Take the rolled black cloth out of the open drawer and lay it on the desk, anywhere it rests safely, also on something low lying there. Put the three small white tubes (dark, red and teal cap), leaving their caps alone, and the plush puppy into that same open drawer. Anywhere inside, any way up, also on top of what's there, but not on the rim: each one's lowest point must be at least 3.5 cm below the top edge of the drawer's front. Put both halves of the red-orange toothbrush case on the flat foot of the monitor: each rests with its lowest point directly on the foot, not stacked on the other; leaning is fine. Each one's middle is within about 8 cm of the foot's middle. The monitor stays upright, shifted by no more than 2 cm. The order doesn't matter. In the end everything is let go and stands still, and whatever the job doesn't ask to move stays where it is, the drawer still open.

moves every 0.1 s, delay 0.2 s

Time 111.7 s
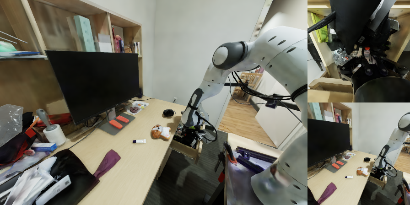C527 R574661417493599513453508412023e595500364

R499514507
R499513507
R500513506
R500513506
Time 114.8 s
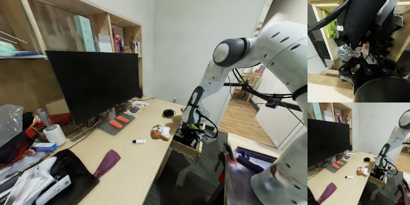C527 R574651422493598518454513412033e594493362

R506421472494494498500
R502414472494491498500
R500433475495492499516
R485442467495490498516
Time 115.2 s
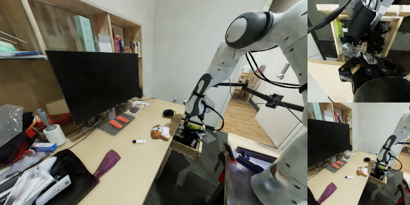C527 R576633419494598516456512411033e597477354

R471452459495488498512
R460465457495488498500
R456473459496489498500
R458479462497491498500
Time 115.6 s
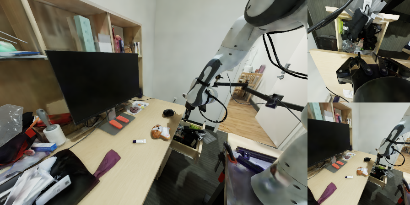C527 R571617413494599513464510407049e598464344

R471484470497494498500
R473486472497495498500
R472486473497495498500
R466485471497494498500
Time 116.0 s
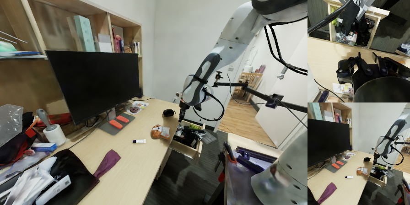C527 R557613405494599511472509404048e594459338

R472486475497495498500
R470486474498495498500
R469486474498495498500
R465485473498494498500
